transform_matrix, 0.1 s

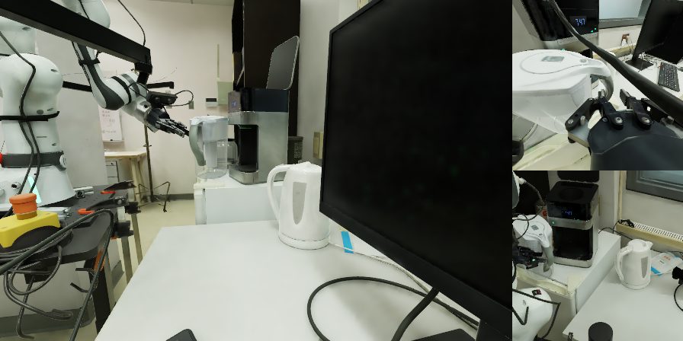R 413 114 191, 69 -59 -42, -65 -76 0, 40. Camera 364 -817 221, 34 92 -19, 94 -34 0
matrix: 0.314 -0.652 0.690 0.413 -0.272 -0.758 -0.593 0.114 0.909 -0.002 -0.416 0.191; gripper: 0.040

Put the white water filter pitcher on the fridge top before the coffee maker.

matrix: 0.329 -0.641 0.693 0.429 -0.268 -0.767 -0.583 0.103 0.906 0.006 -0.424 0.193
